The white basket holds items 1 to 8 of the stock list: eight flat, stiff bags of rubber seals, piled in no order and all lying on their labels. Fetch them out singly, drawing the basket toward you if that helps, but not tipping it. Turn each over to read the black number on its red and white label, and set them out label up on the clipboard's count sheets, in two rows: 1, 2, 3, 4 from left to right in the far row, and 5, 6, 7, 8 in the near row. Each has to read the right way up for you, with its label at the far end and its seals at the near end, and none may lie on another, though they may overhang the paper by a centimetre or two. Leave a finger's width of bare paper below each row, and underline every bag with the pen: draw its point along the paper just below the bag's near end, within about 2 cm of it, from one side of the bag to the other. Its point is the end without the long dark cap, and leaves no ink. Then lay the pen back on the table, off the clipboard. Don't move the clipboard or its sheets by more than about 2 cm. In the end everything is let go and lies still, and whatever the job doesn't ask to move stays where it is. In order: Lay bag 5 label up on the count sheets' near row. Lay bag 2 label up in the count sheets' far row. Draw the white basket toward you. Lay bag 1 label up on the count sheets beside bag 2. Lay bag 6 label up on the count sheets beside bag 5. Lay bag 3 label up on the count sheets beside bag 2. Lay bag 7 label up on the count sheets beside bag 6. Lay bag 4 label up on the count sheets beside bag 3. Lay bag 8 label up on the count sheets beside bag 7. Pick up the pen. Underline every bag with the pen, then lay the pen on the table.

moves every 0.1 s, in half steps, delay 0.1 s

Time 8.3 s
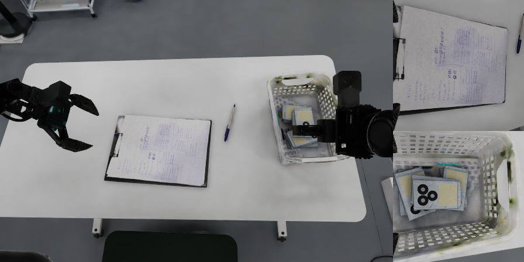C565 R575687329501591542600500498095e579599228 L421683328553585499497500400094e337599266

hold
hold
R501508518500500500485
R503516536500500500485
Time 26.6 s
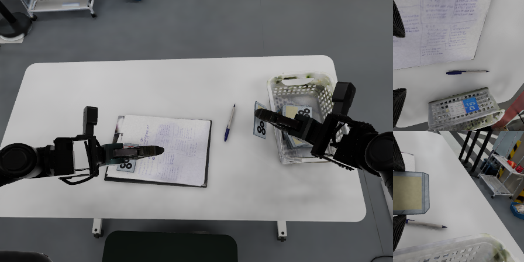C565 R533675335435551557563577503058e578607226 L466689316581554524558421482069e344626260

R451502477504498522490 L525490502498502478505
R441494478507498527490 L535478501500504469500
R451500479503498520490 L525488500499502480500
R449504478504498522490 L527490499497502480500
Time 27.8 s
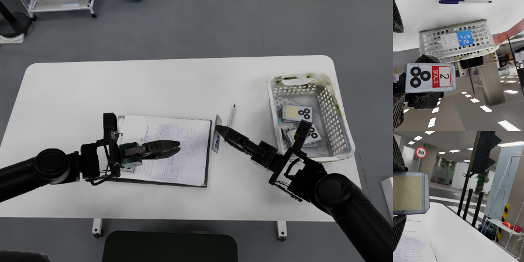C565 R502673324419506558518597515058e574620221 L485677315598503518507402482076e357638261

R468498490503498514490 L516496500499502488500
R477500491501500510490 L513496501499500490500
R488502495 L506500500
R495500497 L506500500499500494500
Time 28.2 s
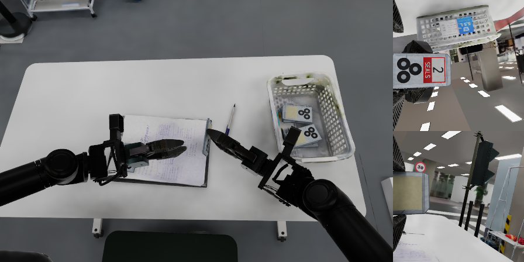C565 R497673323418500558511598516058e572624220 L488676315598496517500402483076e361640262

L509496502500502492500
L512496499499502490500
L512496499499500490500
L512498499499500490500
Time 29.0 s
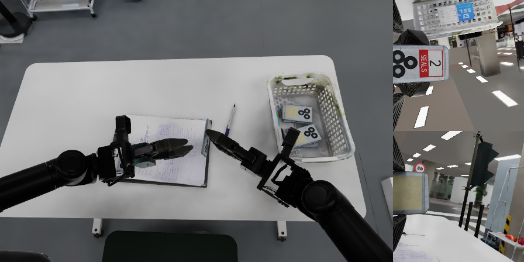C565 R497672323418500558511598516058e572624220 L491674315598487517490402483076e365642263

hold
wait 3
L517496502
L532492504498502500500
L539490507
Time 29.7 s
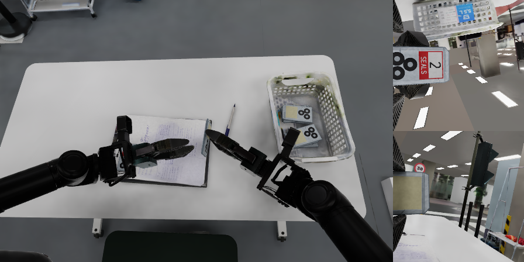C565 R497672323418500558511598516058e572624220 L493674315598487516490402483076e367643263

L534490510
L522494507
L514496505
L503498505500500500466
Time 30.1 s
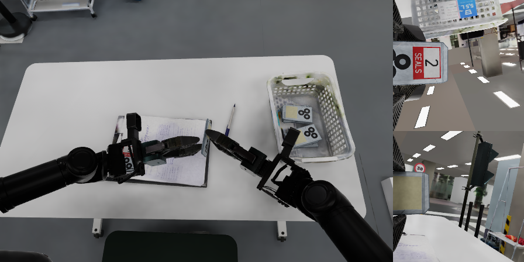C565 R497672323418500558511598516058e572624220 L499673316598487515490402484076e371643265

L500498502500500500466
L500498502500500500472
L500500500500500500486
L500498500500500500486
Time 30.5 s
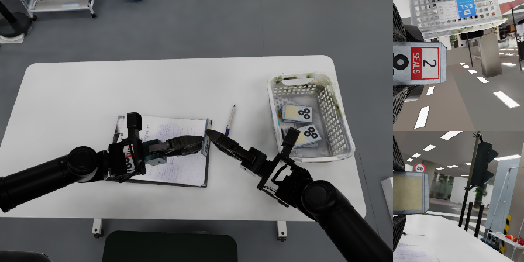C565 R497672323418500558511598516058e572624220 L499673317598487516490402484057e372643265

L500498500500500500486
R500500500500500502516
R500500500500500502516
R500500500500500500513
R502502500500500498506
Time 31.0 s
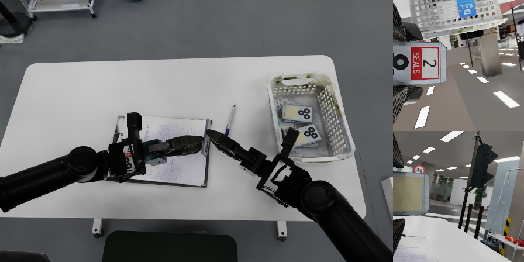C565 R496672323418499558510598516068e572624220 L500672317598487515490402484057e372643265

hold
hold
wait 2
R516502492503494495500 L481508505500500506490
R535504483503490489500 L465514507502498514490
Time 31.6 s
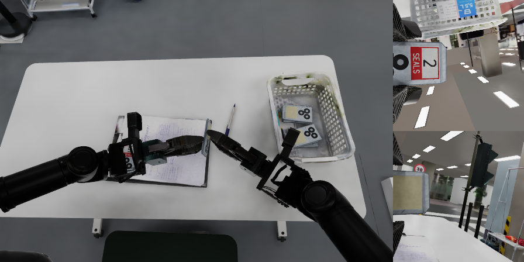C565 R497672322418499557511598517072e572623220 L499673317598488515490402484057e371642265

R550506487507486480500 L456520515503496526490
R551504489510480475500 L461520518502496532490
R551502497512476474500 L465516523502496532490
R549504500514476474500 L469516522505496534490
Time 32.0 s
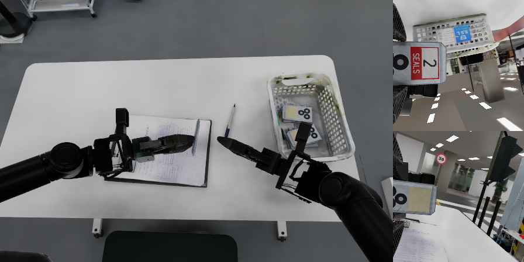C565 R506674318411510543523594525072e574618223 L490679321598511519514402483057e362637265

R546504503514478474500 L471516522505498534490
R543504499512478474500 L471514524503498534490
R545502499512476474500 L469518524503496534490
R545502499512476474500 L471518522503496534490
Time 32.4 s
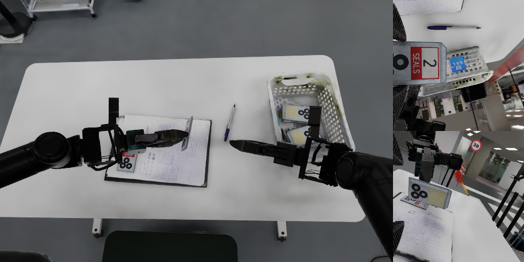C565 R515676316407525529535585539072e575616228 L484684326591535522539410482057e358632268

R543500499514478474500 L470522520503496534490
R541502498512478474500 L471518522503498534490
R543504497512476474500 L469520522503498534490
R543502499512476474500 L471518524505496534490
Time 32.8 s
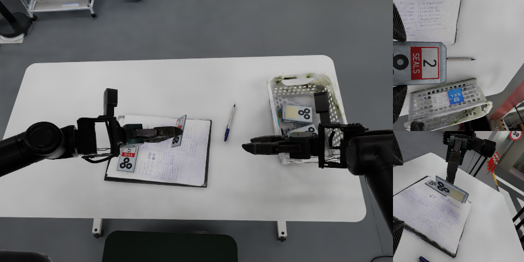C565 R523677315409539517542576551072e575613232 L477689330580555525559421483057e357628270

R541502498512476476500 L474520519503496534490
R539502498512476476500 L476520519503498534490
R541506498512476474500 L475518523503498534490
R540504496512476474500 L473520525503496534490
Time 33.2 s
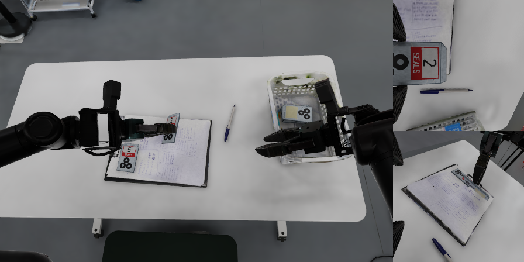C565 R532678314416554505544563564072e575611235 L470694334562573528578440484057e359624274

R540504496512476474500 L473522523503496534490
R540502496512476474500 L471524522503498536490
R540502496512476474500 L471522524503498536490
R542504493512474474500 L472522526503496536490
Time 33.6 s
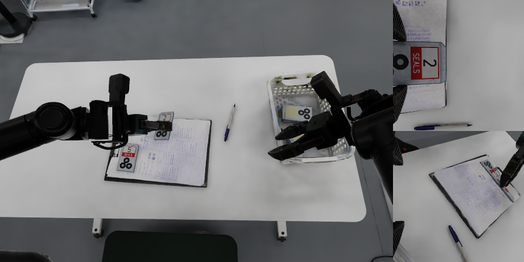C565 R541680313428569497543548576072e575608236 L464699339540586531592462486057e366621279

R542504493512474476500 L471522524501496535490
R540504494512476476500 L471524522501496535490
R542504493512476474500 L470522526503496536490
R542504493512474474500 L471524524503496536490
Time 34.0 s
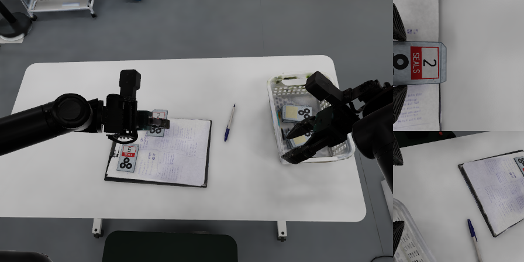C565 R551681311445583491534532588072e576606235 L456704344512593534599491489057e376619284

R542504493512474474500 L485514514501498520490
R541504492512476474500 L495506505500500506490
R542504493512476474500
R544504493511476472500
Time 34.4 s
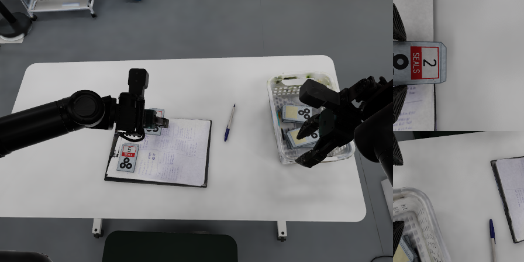C565 R559682310461592491524520595072e577603233 L454706346503594534599500490057e382618286

R542504493512476474500
R542504493512474474500
R526502495506486484500
R521504495503488487500
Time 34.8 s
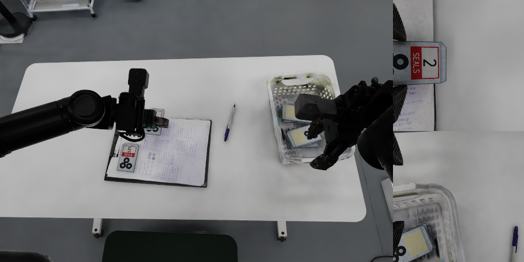C565 R567683309479598494511509599072e578600230 L454706346503594534599500490057e382618286

R526504495506486484500
R526504495506484484500
R515502494504490491500
R509504496502494493500
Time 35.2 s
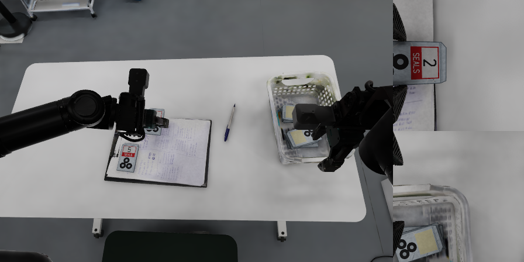C565 R572684309490599496502504600072e579598228 L454706346503594534599500490057e382618286

R514502497504492493500
R514502497504490491500
R517502496504492491500
R514504497504492491500
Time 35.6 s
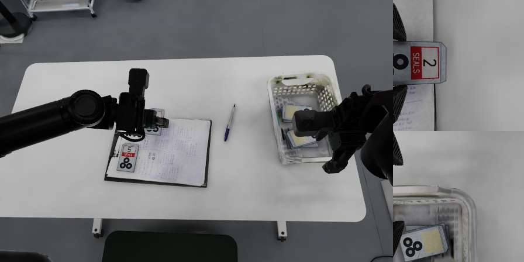C565 R575684309497600499496501600072e580596226 L454706346503594534599500490057e382618286

R514504497502492493500
R503502497
hold
hold
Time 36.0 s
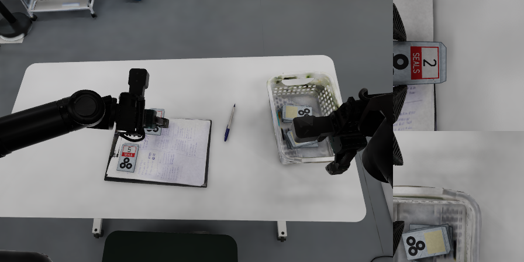C565 R576684308500600500493500600072e580596225 L454706346503594534599500490057e382618286

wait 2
R500522494 L500514500
R499542490 L500530500
R497558482 L499538496
R496562483 L499536496
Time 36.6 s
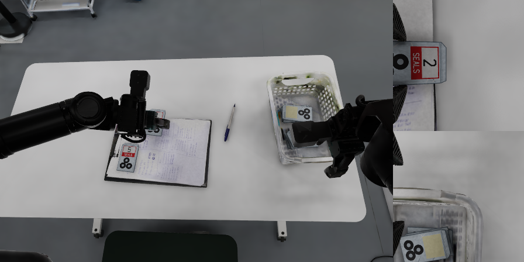C565 R576691307500600501492499600072e580596225 L454710346504594534599500489057e383619285

R497546474 L500524498
R500528467 L498516499
R502510468 L498508500500500500514
R501502473 L498504500500500500507
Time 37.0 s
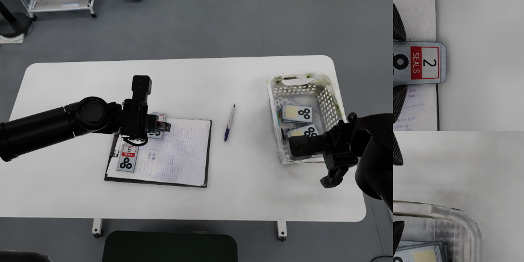C565 R576697302500600500492500600072e580595223 L454713346504594534599500489058e384620285

R500500469 L500500500500500500505
R499502463
R501502454 L500482498
R500502451 L500464498
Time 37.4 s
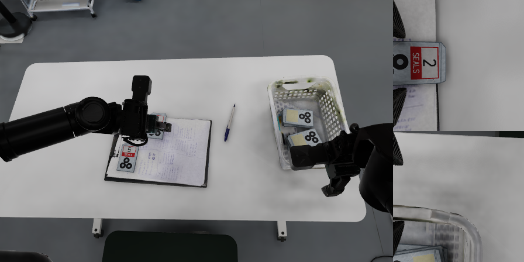C565 R576697295499600501492499600072e581591219 L454713345503594534599500489064e384620285

R501500448 L500456502
R499500447 L499458504
R499502449 L499468502
R500502451 L499476502
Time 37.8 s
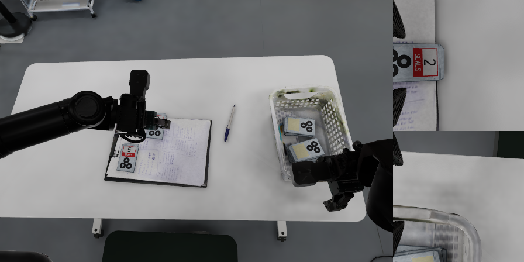C565 R576697287500600501492499600072e581585215 L454706345504594534599500489064e382618286

R501502454 L498488500
R500500461 L498494500
R498500469
R498500478
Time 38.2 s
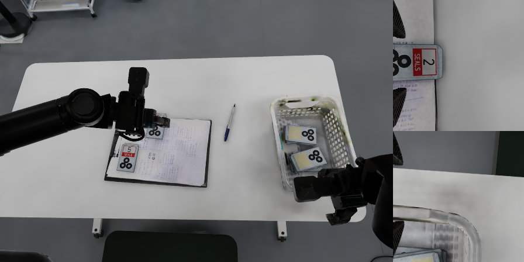C565 R576697279500600501493499600072e580579211 L454704346504594534599500489064e381617286

R499482494
R500464506
R498452533500498500500
R499450554502496500500
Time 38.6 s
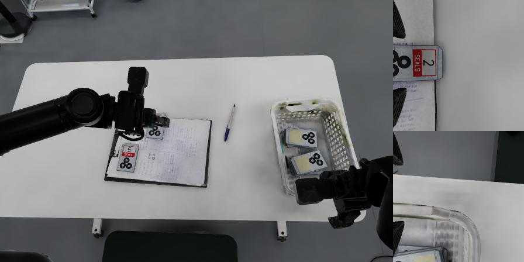C565 R576692279500600498492502600072e580577210 L454704346504594534599500489064e381617286

R497462552504496499500
R496486559502492500500
R495504569500490500500
R493508568502492501500
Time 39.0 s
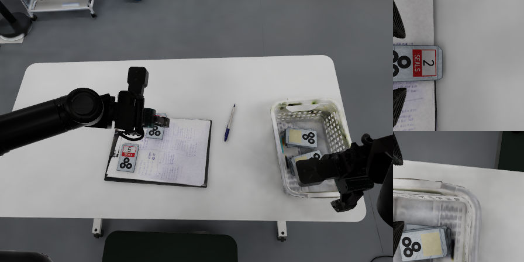C565 R576688288501600499488501599072e580581213 L454704346504594534599500489064e381617286

R493516568502492501500
R496520565500492502500
R491522562501492504500
R495512538
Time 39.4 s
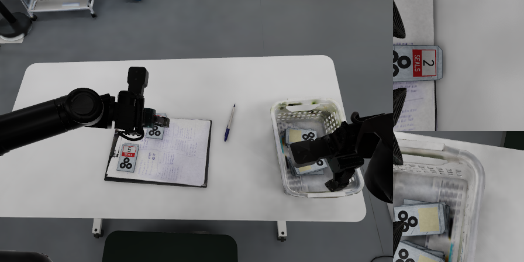C565 R575691301501600499482501598072e580593221 L454703346504594534599500489064e381617286

R496516526
R499520521502498500500
R495522520
R496518517
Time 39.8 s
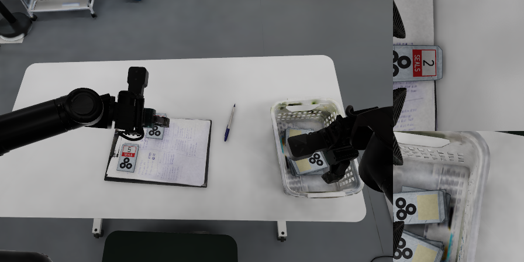C565 R575695306500600500480500598072e579598225 L454703346504594534599500489064e381617286

R496516516
R497514513500498500500
R497512511
R497512511
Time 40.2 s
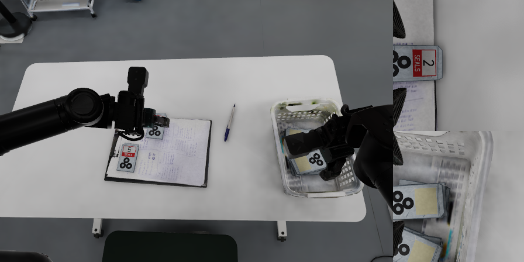C565 R575698308501600500479500598072e578602228 L454703346504594534599500489064e381617286

R497512511
R498508507
R499504502
hold
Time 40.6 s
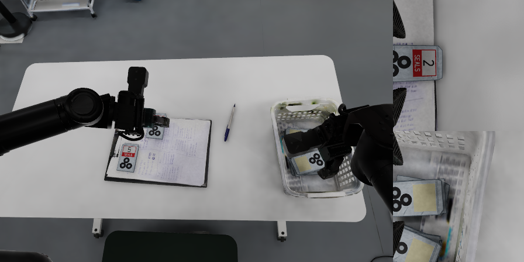C565 R575700309501600500479500598072e578604229 L454703346504594534599500489064e381617286

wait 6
R494518501500496500500
R490536502500494500500
R486546503499494502500
R488548501
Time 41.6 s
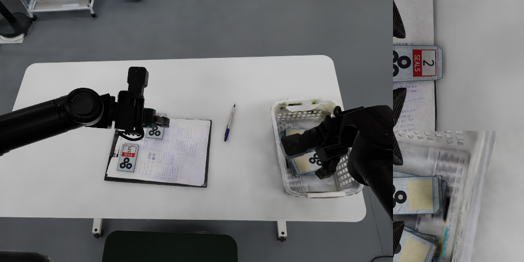C565 R574704310500600500476500597072e577606231 L454703346504594534599500489064e381617286

R490538501500498500500
R491526498
R498514499
R500510500
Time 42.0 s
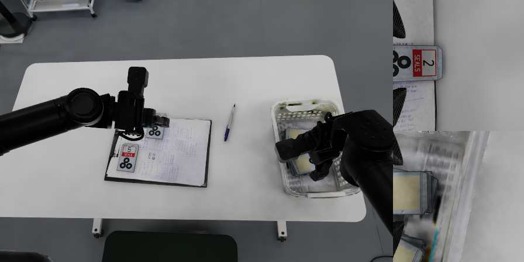C565 R572711311500600500474500597072e576609232 L454703346504594534599500489064e381617286

R500506500500500500470
R500502498500498500470
R500502498500500500476
R500502500500500500486
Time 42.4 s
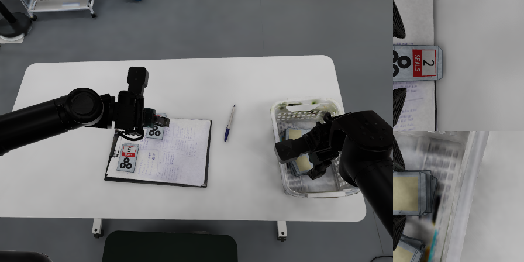C565 R572711311500600500474500597057e576610233 L454703346504594534599500489064e381617286

R500502500500500500486
R500502498500500500486
R495474497497502505490 L505492495504502493500
R489448499495504512490 L512486489509506487500
R486426503494506518490 L518480481512510481500
R483422506493510522490 L524476473512512476500
